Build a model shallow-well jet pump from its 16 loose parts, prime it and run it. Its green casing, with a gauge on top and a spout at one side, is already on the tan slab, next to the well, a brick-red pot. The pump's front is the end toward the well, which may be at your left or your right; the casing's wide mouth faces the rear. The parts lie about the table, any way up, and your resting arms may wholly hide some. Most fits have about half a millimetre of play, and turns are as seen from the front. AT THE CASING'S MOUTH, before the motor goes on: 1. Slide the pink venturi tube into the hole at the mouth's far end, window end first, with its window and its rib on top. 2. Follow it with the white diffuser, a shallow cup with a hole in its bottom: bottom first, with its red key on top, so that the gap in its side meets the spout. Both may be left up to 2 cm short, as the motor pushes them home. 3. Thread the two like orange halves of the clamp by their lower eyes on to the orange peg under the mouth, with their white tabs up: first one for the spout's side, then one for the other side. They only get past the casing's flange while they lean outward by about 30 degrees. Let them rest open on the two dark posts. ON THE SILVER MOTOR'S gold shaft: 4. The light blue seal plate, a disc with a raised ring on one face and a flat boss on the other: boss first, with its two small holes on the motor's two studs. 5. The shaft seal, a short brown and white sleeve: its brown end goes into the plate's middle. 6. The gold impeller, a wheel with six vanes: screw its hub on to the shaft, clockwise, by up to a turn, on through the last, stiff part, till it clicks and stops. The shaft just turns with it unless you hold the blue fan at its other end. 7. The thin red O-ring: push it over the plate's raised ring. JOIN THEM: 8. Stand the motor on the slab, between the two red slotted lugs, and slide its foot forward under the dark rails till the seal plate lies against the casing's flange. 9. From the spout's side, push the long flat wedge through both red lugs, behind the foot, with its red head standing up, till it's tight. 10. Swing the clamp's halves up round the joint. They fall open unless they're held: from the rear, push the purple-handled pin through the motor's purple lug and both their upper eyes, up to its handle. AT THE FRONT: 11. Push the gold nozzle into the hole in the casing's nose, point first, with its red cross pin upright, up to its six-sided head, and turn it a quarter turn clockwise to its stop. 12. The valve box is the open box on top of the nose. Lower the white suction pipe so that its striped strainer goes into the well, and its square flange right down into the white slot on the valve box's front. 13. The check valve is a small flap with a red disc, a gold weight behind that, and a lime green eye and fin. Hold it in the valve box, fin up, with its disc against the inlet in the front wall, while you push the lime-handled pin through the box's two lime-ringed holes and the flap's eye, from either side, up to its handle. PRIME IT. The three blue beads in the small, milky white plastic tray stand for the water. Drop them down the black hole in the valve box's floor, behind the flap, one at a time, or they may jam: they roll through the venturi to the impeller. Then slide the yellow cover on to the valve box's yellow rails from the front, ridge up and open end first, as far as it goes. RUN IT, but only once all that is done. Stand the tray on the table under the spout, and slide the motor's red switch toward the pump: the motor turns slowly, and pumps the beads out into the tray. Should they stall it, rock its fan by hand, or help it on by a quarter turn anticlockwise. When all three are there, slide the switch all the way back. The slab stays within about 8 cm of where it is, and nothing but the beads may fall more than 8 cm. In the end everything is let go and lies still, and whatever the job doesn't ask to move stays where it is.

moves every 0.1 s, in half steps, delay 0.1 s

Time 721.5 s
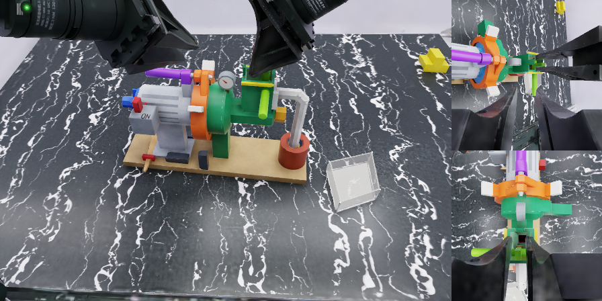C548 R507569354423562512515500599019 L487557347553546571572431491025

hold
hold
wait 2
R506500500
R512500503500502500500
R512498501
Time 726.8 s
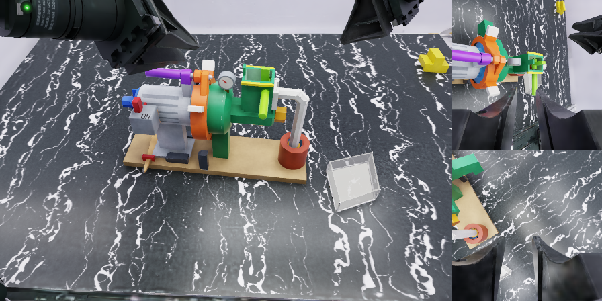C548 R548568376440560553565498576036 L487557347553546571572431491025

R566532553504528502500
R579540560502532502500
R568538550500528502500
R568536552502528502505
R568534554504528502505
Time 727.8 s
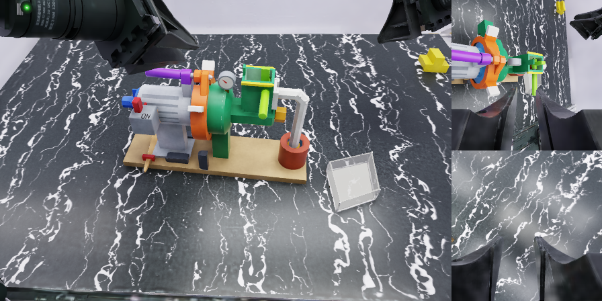C548 R571578391457558569584498555041 L487557347553546571572431491025

R570530550506528502500
R572528552506528502500
R574522556508528503500
R585524565510532503500
R574516558510528501500
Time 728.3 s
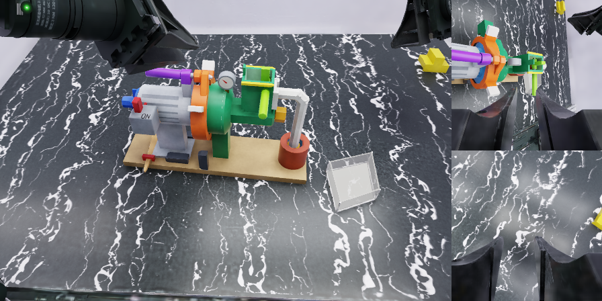C548 R583586398466559573590500543041 L487557347553546571572431491025

R575508562512530499500
R577498566514530499500
R588500575516534499500
R577500562514530499500
R580510558512532501500
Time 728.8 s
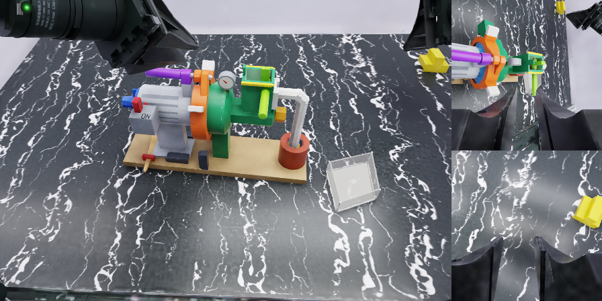C548 R593591405475559577595500531041 L487557347553546571572431491025

R579508560512532501500
R589508571514534499500
R577504560514530499500
R580510556512532499500
R578508556514534499500
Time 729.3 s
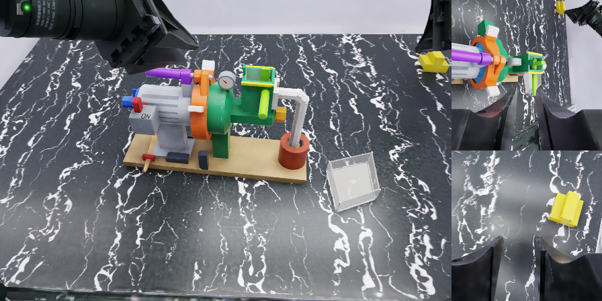C548 R605598412486559580599500517041 L487557347553546571572431491025

R581506565516536499500
R578506558514534499500
R568508552512532499500
R557502547512530499500
R549498544514528499500
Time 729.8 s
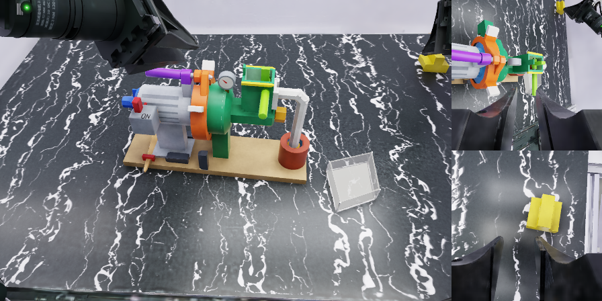C548 R614604420498558581600500502041 L487557347553546571572431491025

R543496540514526499500
R537494535514522499500
R533492535514520497500
R531490535514518497500
R531490535514518497500
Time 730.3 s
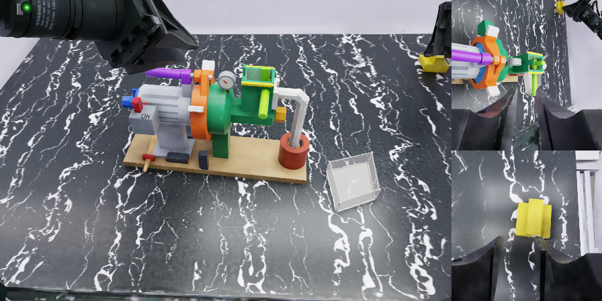C548 R618607423506558582600501492041 L487557347553546571572431491025

R527490534514518499500
R524488530512514499500
R520484528512512499500
R518480524512510497500
R514480521512508497500
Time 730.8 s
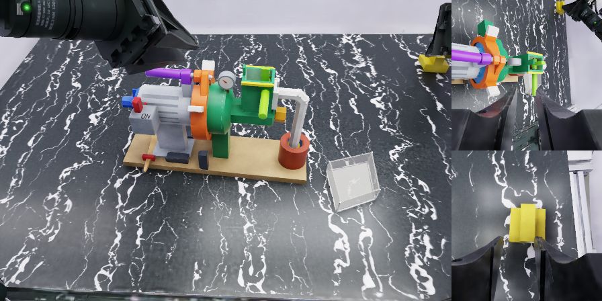C548 R620608425509557582599501488041 L487557347553546571572431491025

R514482521512508497500
R514482521512508497500
R513484519510506499500
R509490513506504498500
R505494508
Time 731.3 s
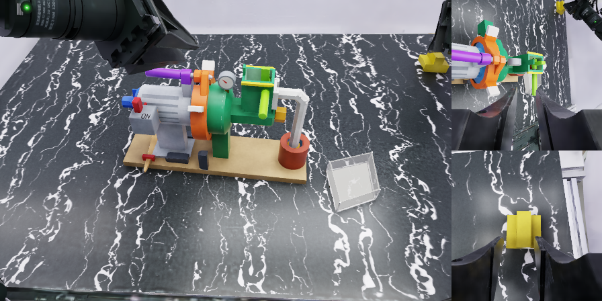C548 R621606427512553584599500485041 L487557347553546571572431491025

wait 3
R498502498
R498504498
R498502498
R498502498
R498502498
R498502498
R498502498
R500510502
R502518506
R503524508
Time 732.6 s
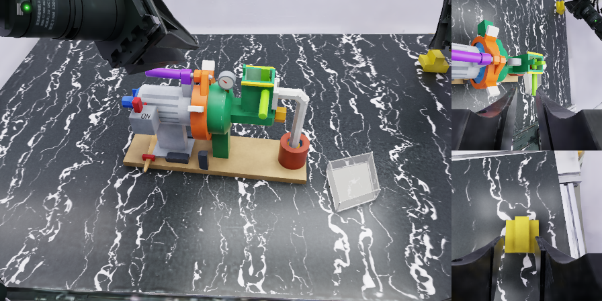C548 R622606428513552584599500485041 L487557347553546571572431491025

R503530510
R503526510
R503518512
R503510512
R503506512
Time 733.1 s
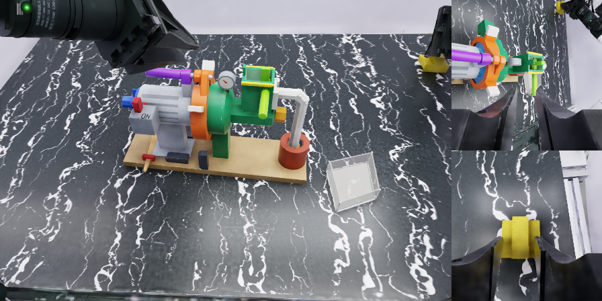C548 R623612429512555583599501485041 L487557347553546571572431491025

R503506514502502498500
R503508514
R505504510
R504502504
hold
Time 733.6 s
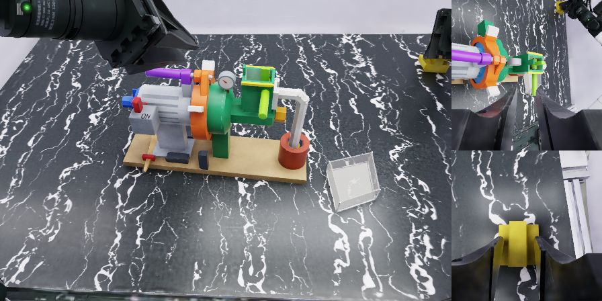C548 R623614431513555583599500484041 L487557347553546571572431491025

R502496504
R502496504
R502496504
R502496502
R502496504
R500496502
hold
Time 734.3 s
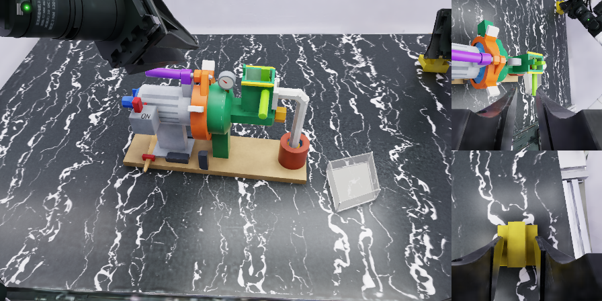C548 R624614431514554583599500484041 L487557347553546571572431491025

hold
R498500500500500500460
R498502500500500500460
R498502500500500500472
R498502498500498502482
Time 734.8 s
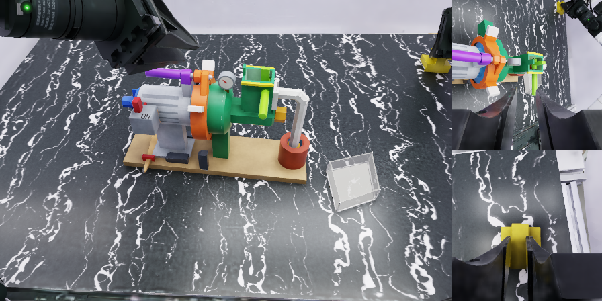C548 R624613431514553583599500484020 L487557347553546571572431491025

R498502498500498502481
R498502498500498502481
R500490498
R500478498
R500466498
R500454496
R500454496
R500454498
R502454498
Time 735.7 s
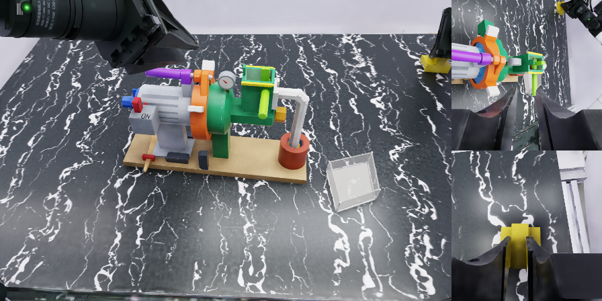C548 R624613431514555583599500484020 L487557347553546571572431491025

R502456500
R502454500
R500456500
R500456500
R500458502
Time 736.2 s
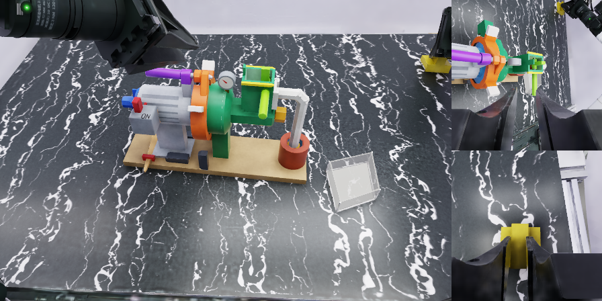C548 R624613430514556582599500484020 L487557347553546571572431491025

R500460504506500498490
R500468506
R500486504
R500504500
R500514498
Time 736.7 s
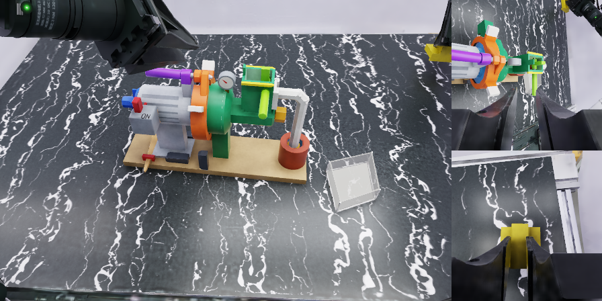C548 R624606431514553584599500484020 L487557347553546571572431491025

R500516498
R500516498
R500514498
R500514498
R500514498
R500514498
R500514498
R478482478496486498490
R455450456494470496490
R437438439492462495490
R429418434494460494490
R425414438499460492490
R444448451496470494490
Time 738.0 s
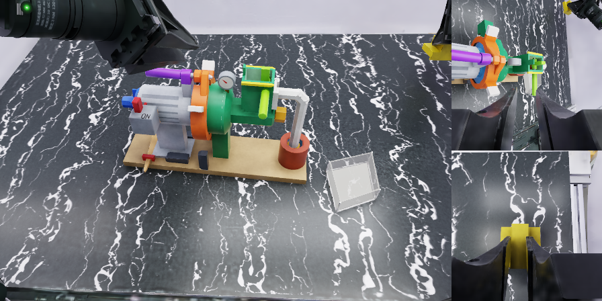C548 R616596423502554584600499498020 L487557347553546571572431491025

R438476447492470497490
R430490440488468499490
R421494428486466499490
R436486443490472497490
R432468446496470498490
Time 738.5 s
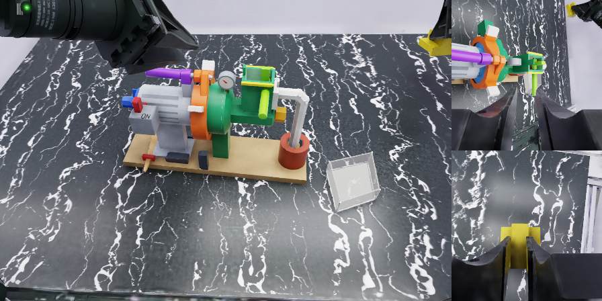C548 R608592415491557582599498512020 L487557347553546571572431491025

R430468442498468498490
R421476428494466498490
R436486441494472500490
R432482442496470498490
R430484440496468500490
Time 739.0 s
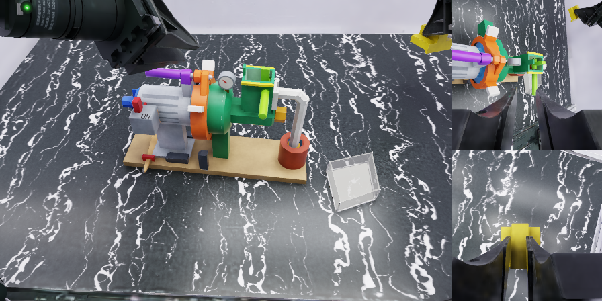C548 R597583407480555581596497527020 L487557347553546571572431491025

R422490426494464500490
R434494441494470500490
R432488440496470500490
R429488436498468500490
R420494423496464500490
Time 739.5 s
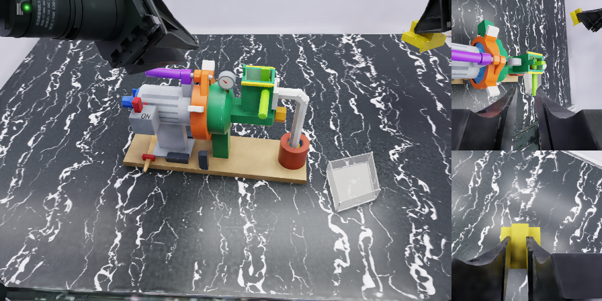C548 R587579398469555578592496540020 L487557347553546571572431491025

R433498437496470500490
R433490439498468500490
R431494436498466502490
R420500423496462502490
R433504437494468502490
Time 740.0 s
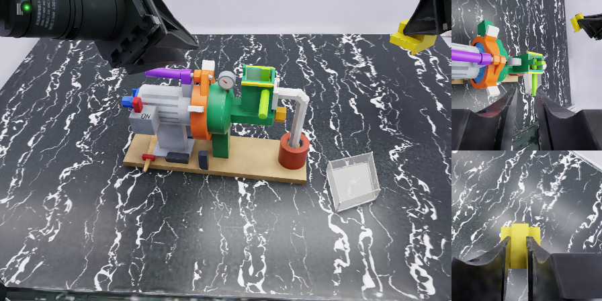C548 R576574389457553573584494554020 L487557347553546571572431491025

R431498436496466502490
R429498434498466502490
R422502424496462504490
R412500415498458504490
R410494417500454504490
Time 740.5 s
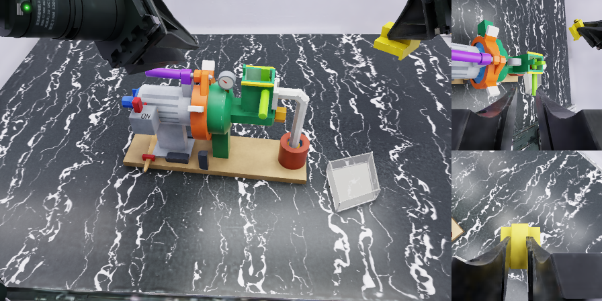C548 R564570379445551566573492567020 L487557347553546571572431491025

R416500419498456504490
R416504419496454504490
R416508417496454506490
R422512422494458506490
R420512421494456506490
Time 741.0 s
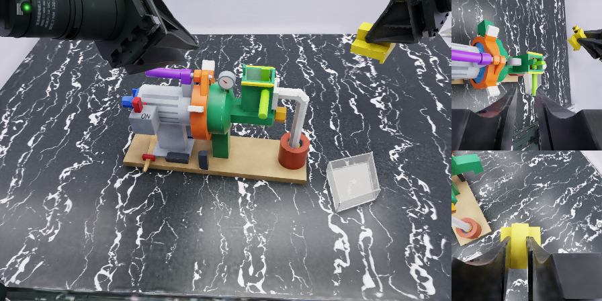C548 R550565369430547554556489582020 L487557347553546571572431491025

R418512421494454506490
R427514428492458505490
R425518428489454507490
R427518430487456509490
R435518437487458507490
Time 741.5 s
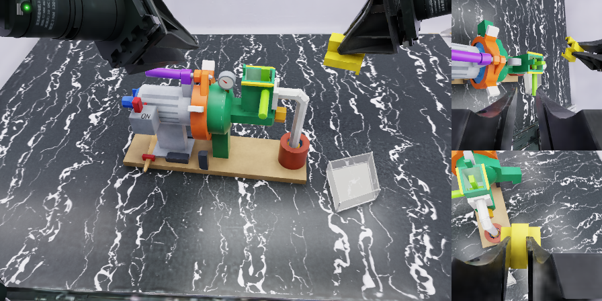C548 R537564359419545537536489593020 L487557347553546571572431491025

R438522447485462509490
R447526460483466507490
R452528470483470507490
R460526475483472507490
R465516481486480505490
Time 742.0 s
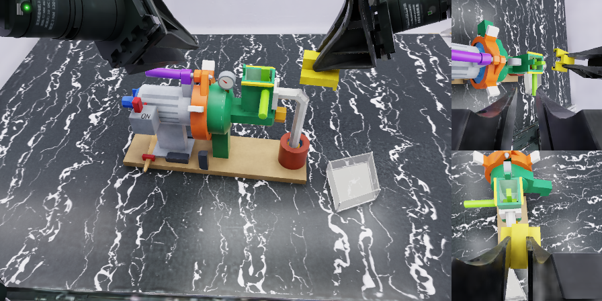C548 R529567354413544522522493597020 L487557347553546571572431491025

R469506484490484505490
R469504488492488505490
R471504490492490505490
R472504494492492505490
R472506496490494505490
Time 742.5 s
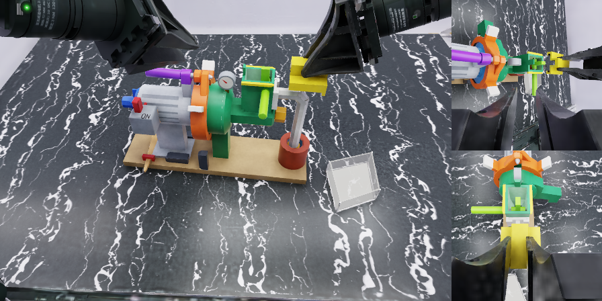C548 R524567352412544517516495599020 L487557347553546571572431491025

R478508496490496503490
R482510499490496503490
R488512499490496501490
R492512499492496501490
R492512497492496501490
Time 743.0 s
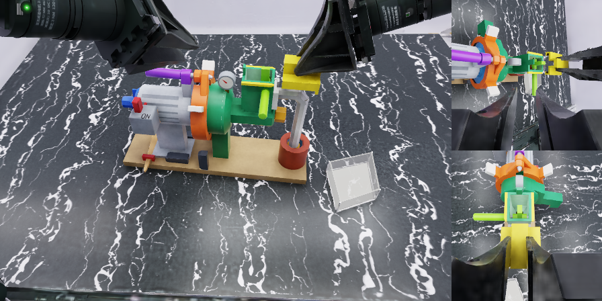C548 R523567352411543516516495599020 L487557347553546571572431491025

R492512497492496501490
R492510497492496501490
R494504496494496502490
R496498496
R497494492
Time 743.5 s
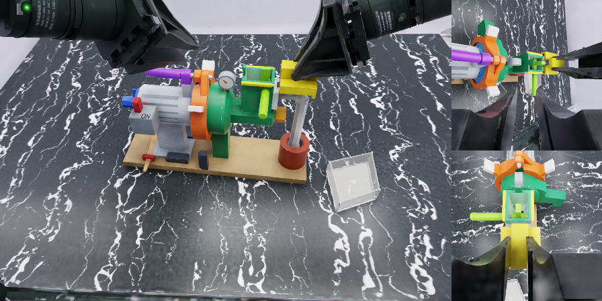C548 R522569353411544514515498599020 L487557347553546571572431491025

R499496492
R500500494
R500500496
hold
hold
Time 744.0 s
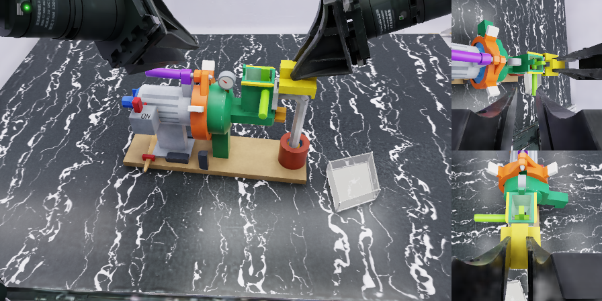C548 R521569352411543513514500599020 L487557347553546571572431491025

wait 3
R498498500
R496498500
R496496502
R496496502
R496496504
R496498504
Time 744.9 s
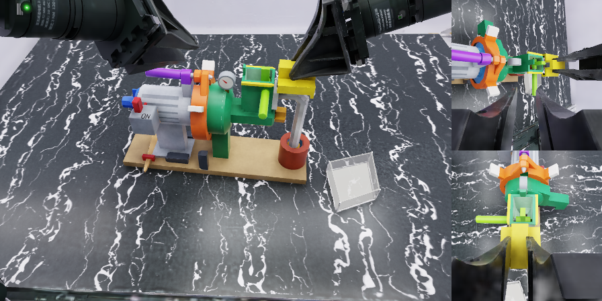C548 R521568351410543512513499599020 L487557347553546571572431491025

R498498504
R500500506
R502500506
R502500506
R502500506
R502500506
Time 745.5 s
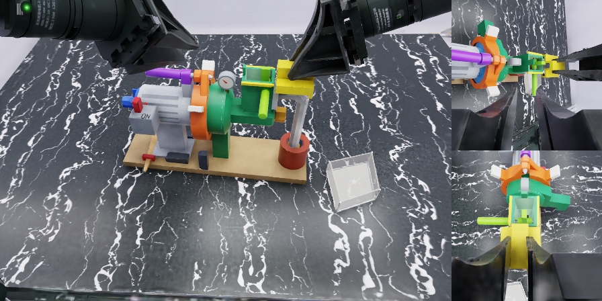C548 R520568351410543512513500599020 L487557347553546571572431491025

R502500506
R502500506
R502500504
R502502504
hold
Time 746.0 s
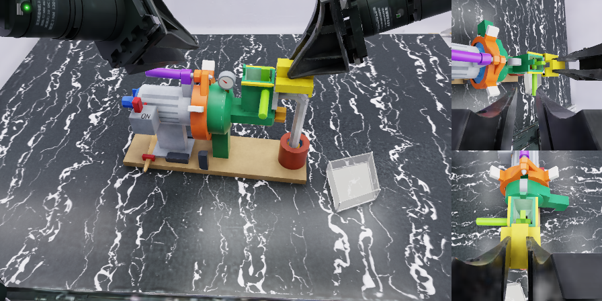C548 R520568352410543512513499599020 L487557347553546571572431491025

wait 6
R500502500
R500502502
hold
R498502502
R498502502
R498502502
R500504502
